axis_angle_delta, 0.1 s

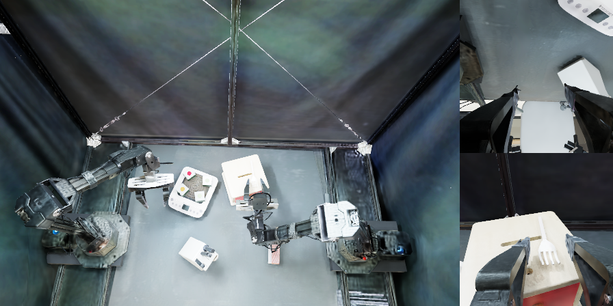R 208 -97 134, 100 5 -7, 5 -100 2, 38. L 102 257 153, -47 -7 -88, 18 -98 -2, 49. Camera -222 15 1254, 44 -1 -90, 2 -100 2

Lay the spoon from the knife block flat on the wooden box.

right position: -0.2 0.1 2.7; rotation: -0.72 0.64 0.27 1.9; gripper: 4.0
left position: 0.0 0.0 0.0; rotation: -0.36 0.01 0.93 0.1; gripper: 5.0
